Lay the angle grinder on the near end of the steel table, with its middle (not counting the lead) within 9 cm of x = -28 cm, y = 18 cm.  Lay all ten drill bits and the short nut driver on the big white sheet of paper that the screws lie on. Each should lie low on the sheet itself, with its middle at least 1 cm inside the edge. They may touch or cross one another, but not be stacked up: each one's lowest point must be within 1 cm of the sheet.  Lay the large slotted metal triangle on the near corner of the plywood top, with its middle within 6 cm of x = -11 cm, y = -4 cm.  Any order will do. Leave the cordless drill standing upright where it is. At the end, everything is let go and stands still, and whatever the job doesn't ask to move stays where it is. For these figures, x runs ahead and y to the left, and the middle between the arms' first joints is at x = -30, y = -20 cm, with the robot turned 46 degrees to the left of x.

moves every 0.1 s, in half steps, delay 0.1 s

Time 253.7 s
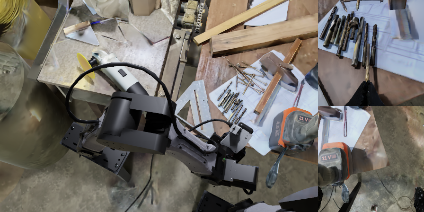C568 R622629287519590539588503452094 L557694307541556572583510445003

L545458493499502477498
L540462497498500479498
L536464499499500481498
L535464501499500481498
L536462503499500481498
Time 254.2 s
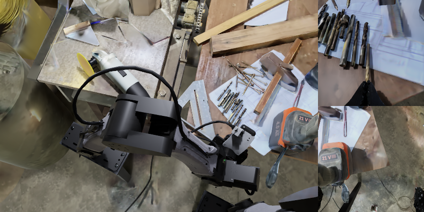C568 R622629287519590539588503452094 L559697306544556571582509443003

L533458502499498481498
L528458500500498483498
L525458499500498483498
L525458499500498483498
L525458499500498483498
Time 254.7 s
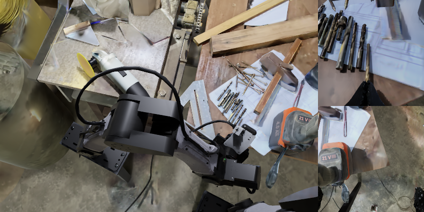C568 R622629287519590539588503452094 L560697307544555571582507443003

L525458499499498486498
L523458499499500486498
L521460498499500487498
L513468499500500489498
L510470498501498491498
